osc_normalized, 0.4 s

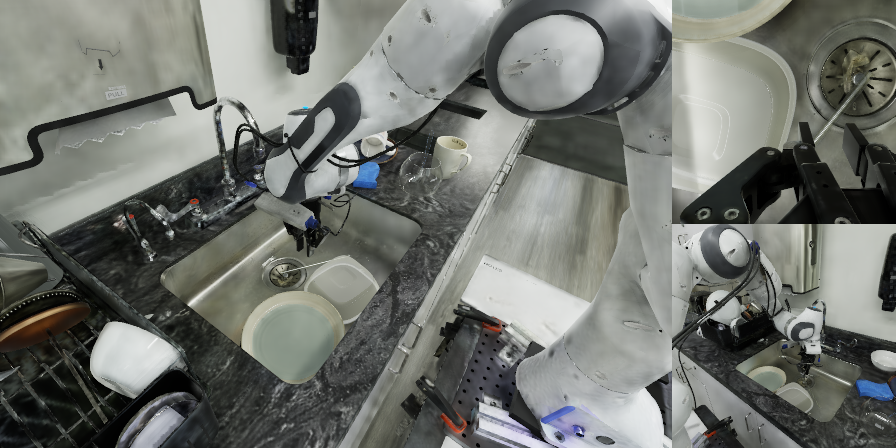R 585 10 -50, -8 7 -99, 100 1 -8, 29. Camera 214 455 542, 41 -64 -66, -81 -59 7

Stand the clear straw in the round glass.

[0.047, -0.033, -0.100, -0.065, -0.022, -0.417, 0.36]
